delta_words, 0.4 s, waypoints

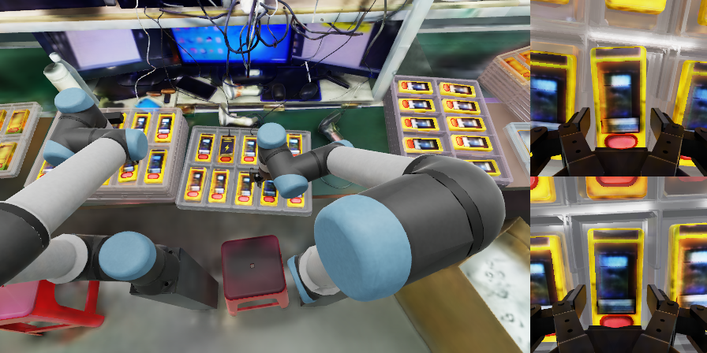R 15 870 436, 0 100 0, 99 0 -11, 62. L -474 802 491, 0 100 0, 99 0 11, 62. Camera 925, 0 88 48, 100 0 0

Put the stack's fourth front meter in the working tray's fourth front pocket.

R down 13 tipaway 0 close 1 L down 14 tipaway 0
